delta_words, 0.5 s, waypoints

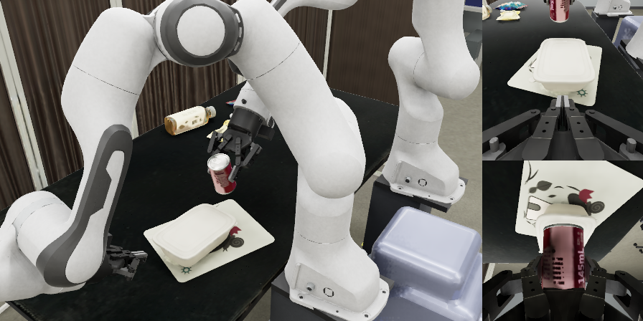R -46 631 968, -41 67 -62, 83 -1 -56, 51. L -218 702 748, 56 50 66, 77 0 -64, 2. Camera 781, 0 53 85, 100 0 0

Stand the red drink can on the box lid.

R left 61 down 15 near 81 tipnear 12 ccw 7 tipleft 9 close 40 L right 0 close 1
